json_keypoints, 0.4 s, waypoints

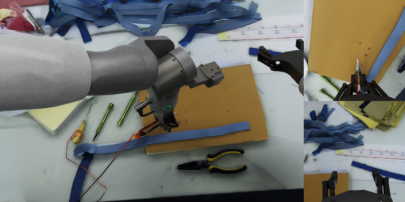R 466 -245 165, 80 7 -60, 10 -99 2, 72. L 366 9 48, 0 1 -100, -88 -47 0, 12. Camera 120 49 856, 34 -3 -94, -8 -100 0
{"right": {"points": [370.0, -253.4, 237.3, 461.0, -199.3, 164.4, 470.5, -291.1, 166.4]}, "left": {"points": [366.2, 7.7, 168.2, 352.3, 0.9, 48.1, 380.7, 16.1, 48.3]}}

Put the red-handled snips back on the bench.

{"left": {"points": [362.6, 21.1, 170.8, 354.1, 16.5, 50.8, 371.7, 26.1, 50.9]}}
